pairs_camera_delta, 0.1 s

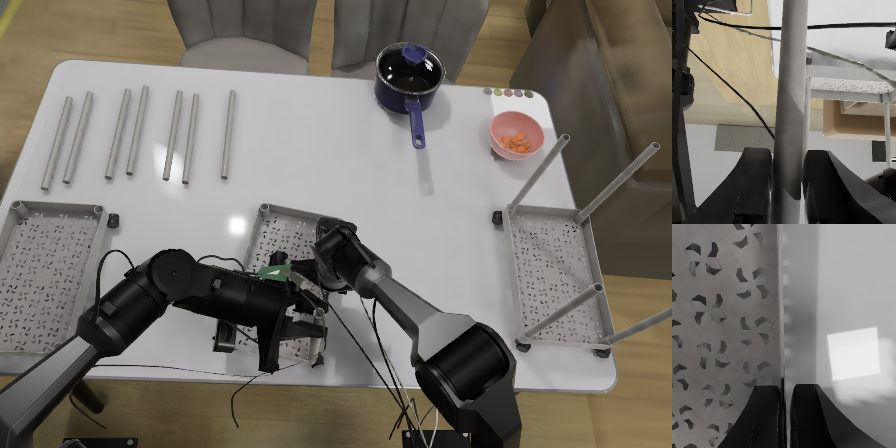R -8 113 920, -5 37 93, 98 20 -2, 2. L -27 132 673, 78 33 53, 3 -87 49, 13. Camera 919, 8 -48 -88

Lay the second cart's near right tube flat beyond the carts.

R: position x=+3 y=+6 z=+3 rotation rx=-1.4 ry=+0.9 rz=-0.5 grip=-2 | L: position x=+0 y=-10 z=-17 rotation rx=+0.9 ry=+0.1 rz=-0.6 grip=-13
